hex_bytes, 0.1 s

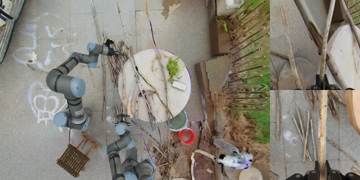R -103 1498 -211, 0 100 0, 100 0 1, 12. L -110 1470 399, 77 64 -3, 61 -75 -26, 8. Camera 1507, 0 100 6, 100 0 0

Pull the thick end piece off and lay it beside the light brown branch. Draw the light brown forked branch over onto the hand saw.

79F7FE801800800800FFF800800800800800800FFF
